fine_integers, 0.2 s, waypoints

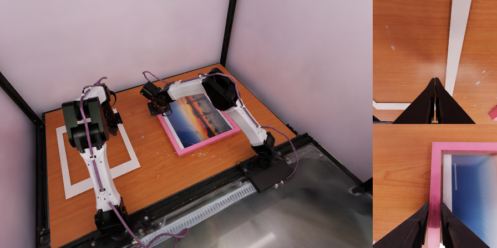R 483 -10 30, 56 0 -83, -1 -100 -1, 20. L 414 226 45, -3 1 -100, 0 -100 -1, 0. Camera -250 178 782, 59 -29 -76, -44 -90 0
48268,-977,2952,-29981,116,-9264,2006,41365,22601,4501,-31313,-50,517,0

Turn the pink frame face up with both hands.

48273,-1016,2951,-30078,51,-9223,0,41707,22567,4707,-31381,-170,238,0
